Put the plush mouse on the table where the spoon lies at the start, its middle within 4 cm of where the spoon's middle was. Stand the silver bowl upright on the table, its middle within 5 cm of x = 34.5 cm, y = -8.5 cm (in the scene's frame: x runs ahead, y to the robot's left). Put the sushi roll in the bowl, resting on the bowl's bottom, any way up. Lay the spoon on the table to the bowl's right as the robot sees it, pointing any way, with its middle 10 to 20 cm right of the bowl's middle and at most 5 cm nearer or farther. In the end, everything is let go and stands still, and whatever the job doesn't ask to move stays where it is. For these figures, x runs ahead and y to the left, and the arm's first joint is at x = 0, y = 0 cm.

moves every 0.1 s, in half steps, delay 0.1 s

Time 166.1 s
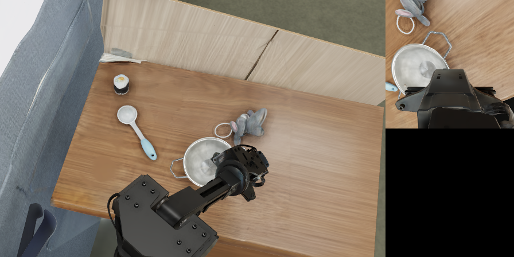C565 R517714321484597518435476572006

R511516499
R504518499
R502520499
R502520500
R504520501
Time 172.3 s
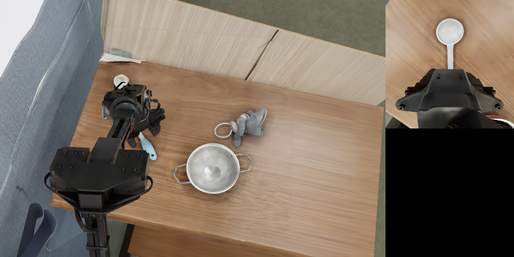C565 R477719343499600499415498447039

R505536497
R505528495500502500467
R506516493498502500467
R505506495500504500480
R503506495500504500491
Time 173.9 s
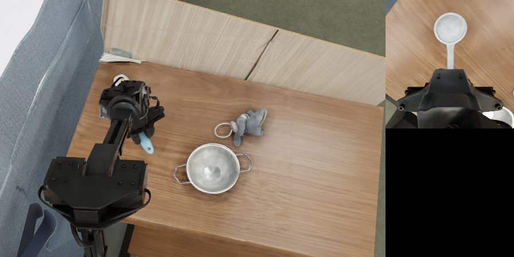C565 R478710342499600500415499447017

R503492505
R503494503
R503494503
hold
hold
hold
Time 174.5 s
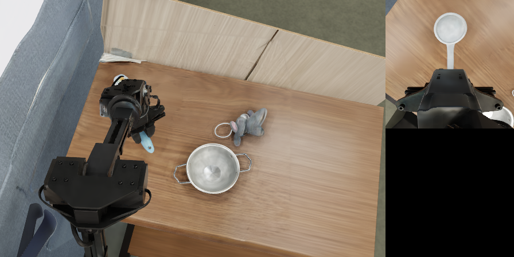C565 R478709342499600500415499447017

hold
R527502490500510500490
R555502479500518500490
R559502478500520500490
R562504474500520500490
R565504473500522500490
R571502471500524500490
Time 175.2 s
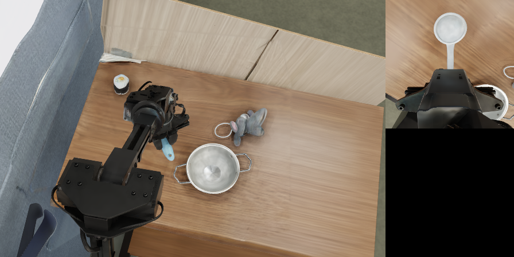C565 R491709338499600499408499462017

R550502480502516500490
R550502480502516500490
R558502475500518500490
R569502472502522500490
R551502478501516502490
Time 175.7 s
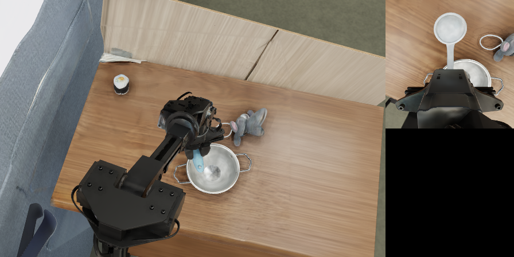C565 R507709332500600499403499478007

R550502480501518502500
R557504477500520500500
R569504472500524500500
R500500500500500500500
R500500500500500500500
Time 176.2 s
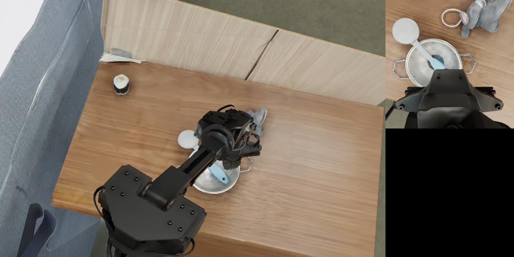C565 R519708328501600501400501491003

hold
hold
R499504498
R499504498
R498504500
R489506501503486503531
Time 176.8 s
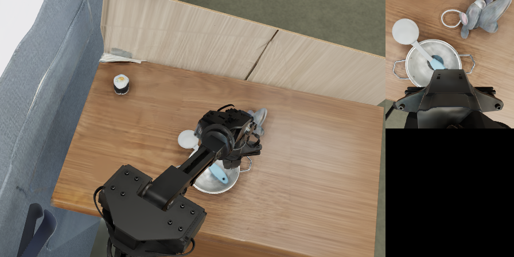C565 R518708328501600501400501490003

R484510500505472505531
R479512501507466504519
R476514504509466504500
R476514504509466506500
R476512504511466507500
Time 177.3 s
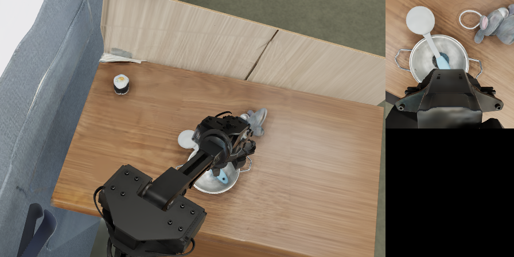C565 R515711327497600503408499461033

R476512504511468505500
R476512504509468504500
R480522505507470504500
R482534506507474504500
R484534504505486503500
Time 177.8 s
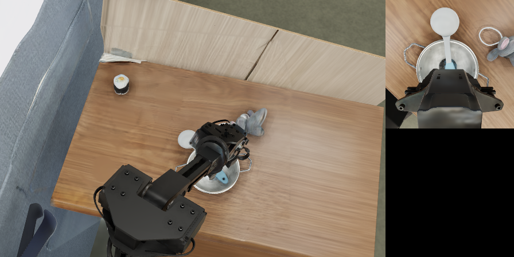C565 R513713328493599510421500439033

R487534501
R491524502
R491518504
R491510504501500502473
R491506504501500502473
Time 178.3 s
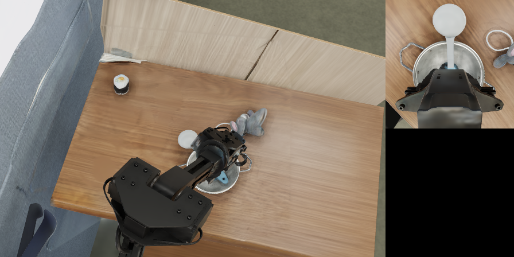C565 R512719328491599510423500436028

R493504502500500500485
R491504502500498500490
R491504502502498500490
R491504502500500500490
R493486502
R493468502
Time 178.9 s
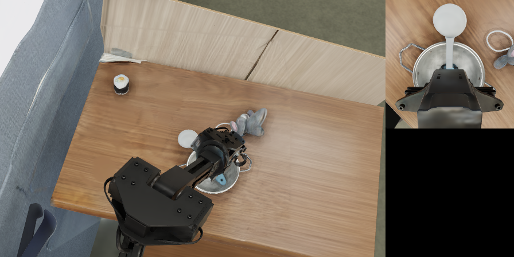C565 R512719328491599510423500436017

R496446501
R501428502
R503448505
R507476506
R504492501
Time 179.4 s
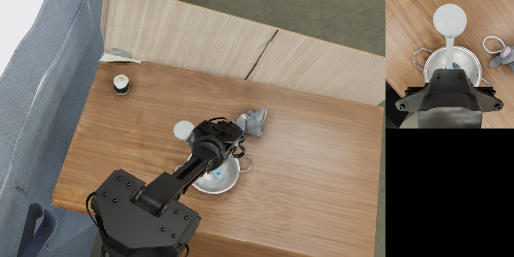C565 R510710328489599511423498437017

R504492501
R504492501
R504492501
R503494503
R502496500
hold
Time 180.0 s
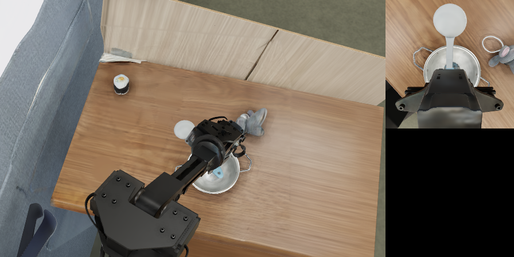C565 R510709328490599510423499436017

hold
hold
hold
R520496493498514500490
R538490487494528499490
R551492484492534498490
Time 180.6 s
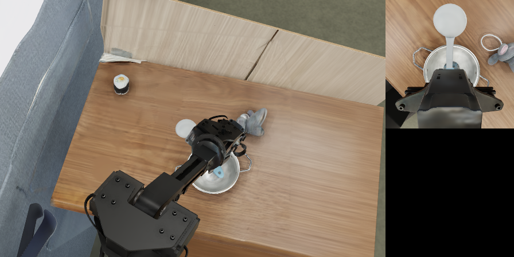C565 R512708328491599509418498443017

R558494482492536498490
R557502479490536498490
R555508477490536499490
R553514478490536499490
R555516479490538498490
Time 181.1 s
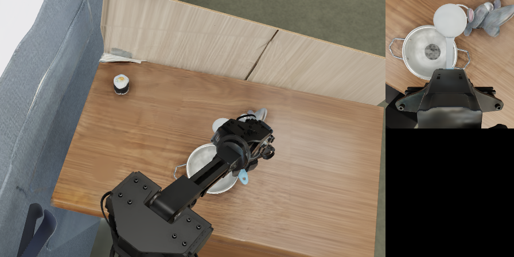C565 R525706324496600505405497470017

R553522478490538499490
R551524476490536499490
R549530477490536499490
R542534480490534499490
R527528484494522500490
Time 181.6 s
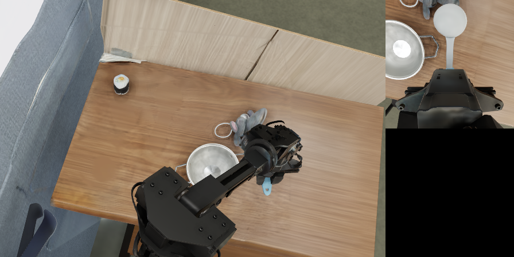C565 R536711321498600498400498501017

R517528488494518500490
R515530491494520500490
R515530491494518500490
R511528488496516501490
R508522492498510501490
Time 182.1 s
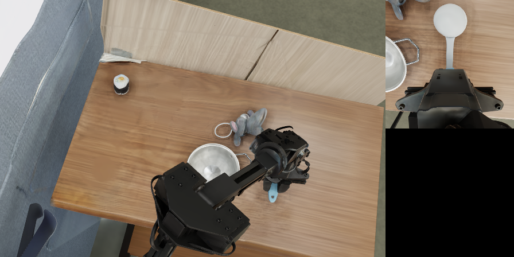C565 R539716319497600493401498516017

R506522493498506500490
R506522493
R505522495500504500490
R503522495
R503516495498504501518
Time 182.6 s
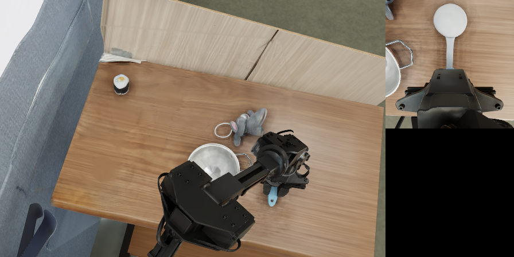C565 R539719319497600492402498518017

R505510495500504500518
R503508495500502500513
R503508495
R503508495
R503508495
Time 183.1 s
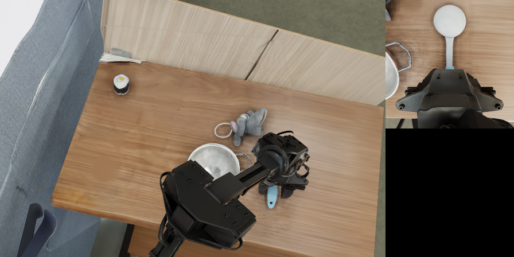C565 R539720319497600492402498519034

R503506497
R503504497
hold
hold
hold
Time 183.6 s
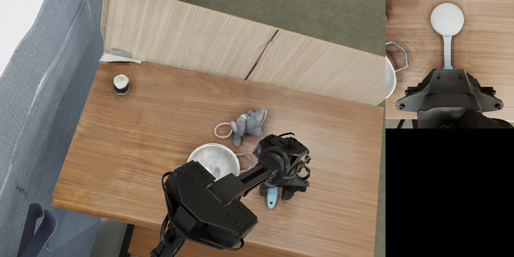C565 R540721318497600492402498520034

hold
R495470505500502500500
R494440509500504500500
R488438524502518499522
R484446539505530495522
R476462547504532499513
R468472554504530499500
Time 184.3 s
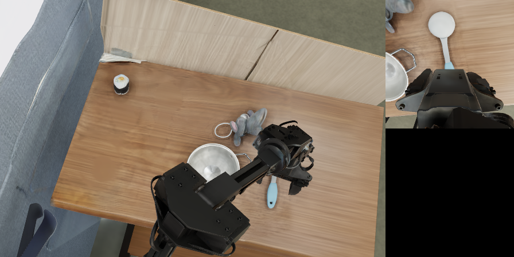C565 R539712321497600492407500537055

R469478558505530497500
R465482557502530499500
R465484557504532501500
R465492557503532503500
R464498555503532503500
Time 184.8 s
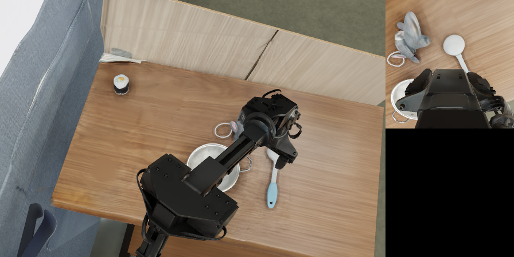C565 R534707334500600496425503566055

R464500555504530501500
R470500536501516502500
R471500532501514504500
R473502534501520504500
R473502534501518502500
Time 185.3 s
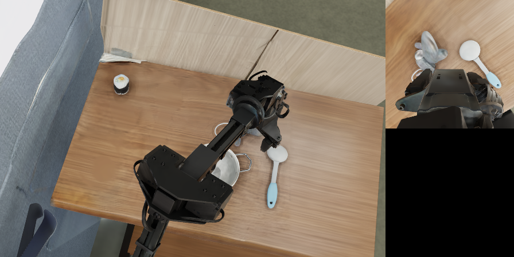C565 R531707342501600498440502580055

R475500525501510502500
R478502521501508502500
R481504520501510504500
R481506520501510504500
R479504519501510502500
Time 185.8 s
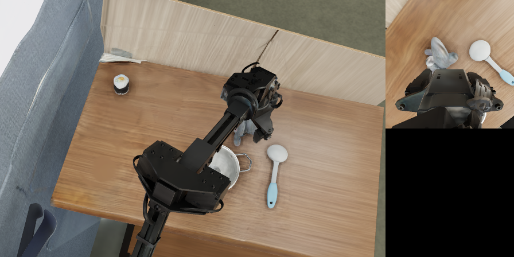C565 R529709347501600499450501586055

R479504519501510502500
R479504519501508502500
R482504516
R485500511
R486498507
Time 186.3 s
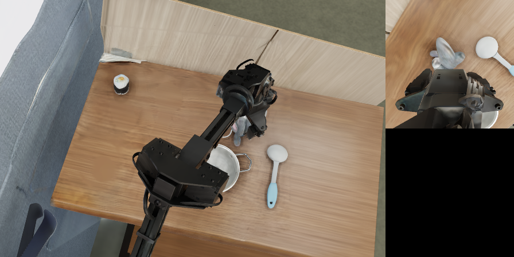C565 R527710349501600499456501590055

R488498507
R488496507
R490498506
R493500502
hold
hold
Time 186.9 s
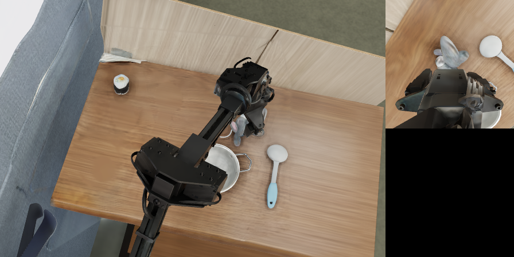C565 R526710350501600500456500590055

hold
R495528497500502500500
R491556494
R493560494
R494552492
R499528498500502502465
R499512498500502502465
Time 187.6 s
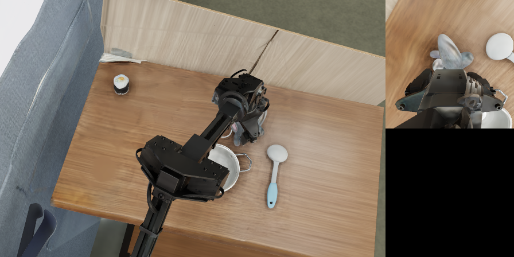C565 R525719350500600499457500590049

R500504498500500500478
R500504498500500498494
R500504498500500498495
R500504498500500500495
R500482500500500500505
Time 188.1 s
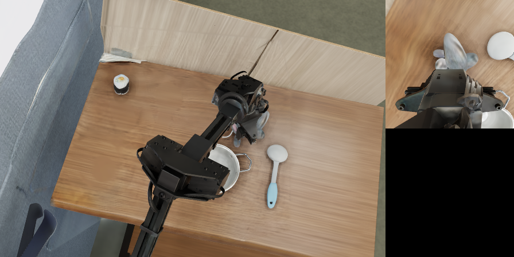C565 R525720350499600500457500590026

R500462500
R500434500
R501406502
R503432503
R507468506
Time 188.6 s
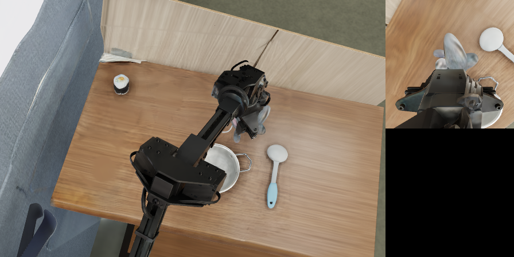C565 R524708349499600499457500590026

R504490501
R502494500
R504492501
R504492501
R502494500
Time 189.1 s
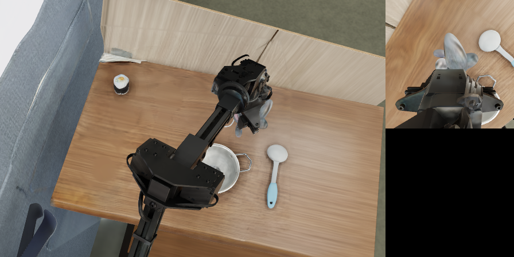C565 R524707350499600500457500590026

hold
hold
R470506497498494500500
R442510494498488500500
R441506496500488500500
R436504500502486499500
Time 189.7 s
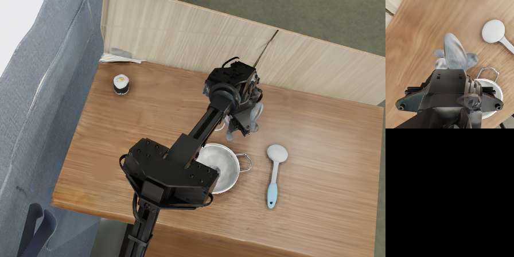C565 R516709348498600497453501588026

R433504497502486499500
R423506495502484500500
R449502499502488499500
R451502500502488499500
R439506497502488499500
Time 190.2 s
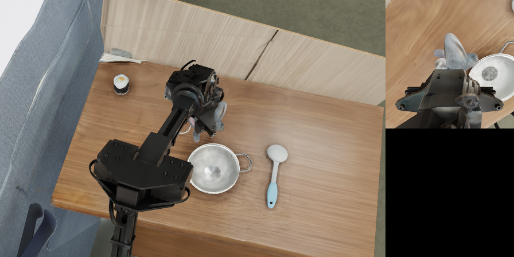C565 R503710348498600498445501583026

R425506495502486499500
R445502498502488500500
R449504499502488500500
R441510496502486499500
R427512494502484499500
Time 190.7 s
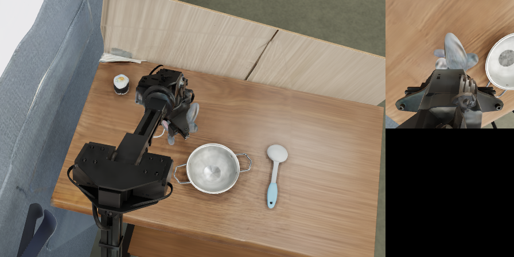C565 R489712347498600498438500578026

R445508497502488500500
R457512497502488499500
R461516498502490499500
R460518496500490500500
R464516495500490500500
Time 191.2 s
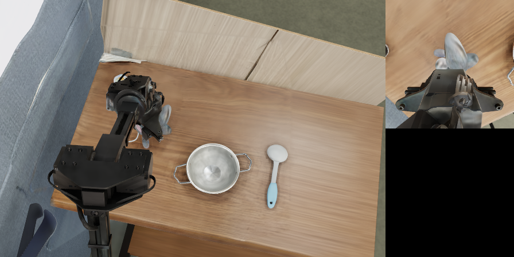C565 R478714347498600499432499573026

R474514496500494498500
R481516495
R488518497500496500500
R495520497
R499520496
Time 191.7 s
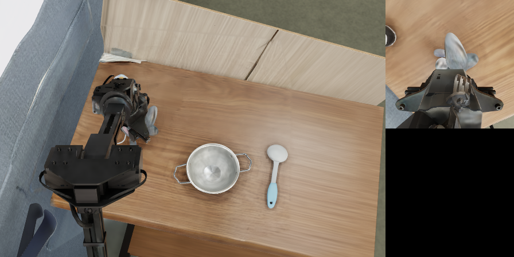C565 R473716347498600500430499571026

R499520498500496498500
R497520497
R499516498
R499510498500496500530
R500506498500496498530
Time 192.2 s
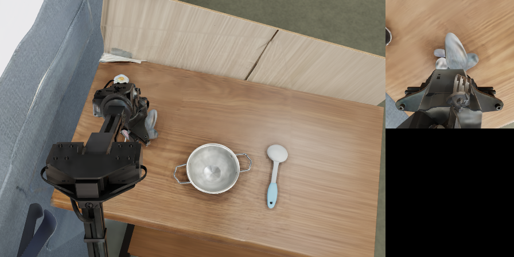C565 R472719346498600499429499571031

R500506498500498498520
R500506498
R500506498
R500504498
hold
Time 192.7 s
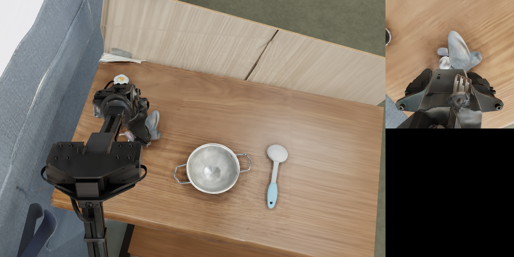C565 R472720346498600500429499570055

hold
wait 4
R504466499
R509434498
R498422532502496500500
R489422569506494501500
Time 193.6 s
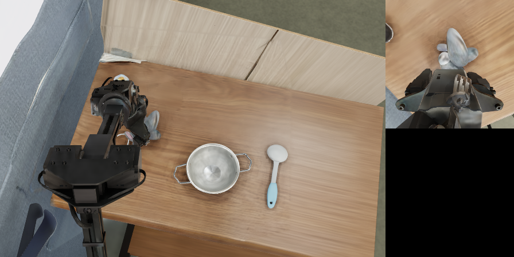C565 R472712347499600498428501569055

R485450585508494500500
R480480578504494501500
R480498565500494500500
R485500542
R488504532501496502500
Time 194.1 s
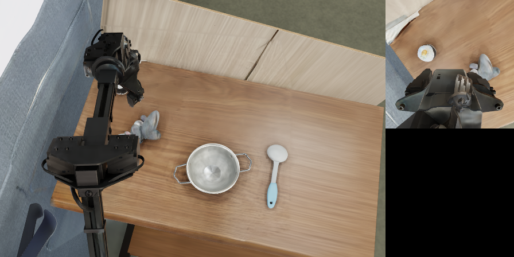C565 R469706363499600502425498566055

R490506531
R490506531
R490506524
R491504520500498502500
R492502516
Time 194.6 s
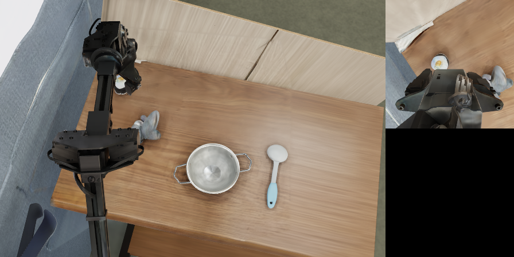C565 R467708371499600503424497565055

R492502515
R493502513500498502500
R493502513
R493500513
R494498507
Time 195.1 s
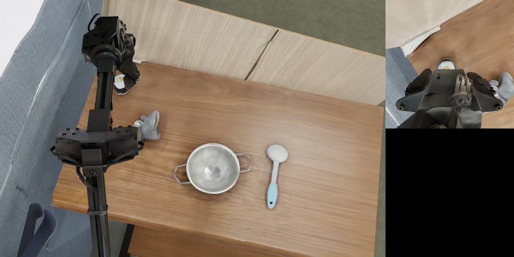C565 R466709374499600504423497564055

R496496501
R496494499
R496494501
R496496499
R498494500
R498494501
